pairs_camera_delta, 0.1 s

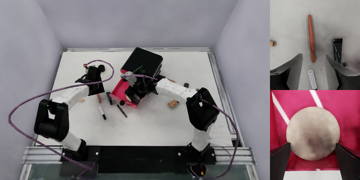R 6 31 987, -50 19 85, 49 -75 45, 78. L -232 5 1019, -14 -5 99, 96 -26 12, 43. Camera 959, -2 -51 -86

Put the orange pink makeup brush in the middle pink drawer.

R: position x=-5 y=-4 z=+5 rotation rx=+1.0 ry=-1.2 rz=+0.1 grip=-10 | L: position x=-11 y=+3 z=+4 rotation rx=-0.5 ry=-3.6 rz=-2.4 grip=+1
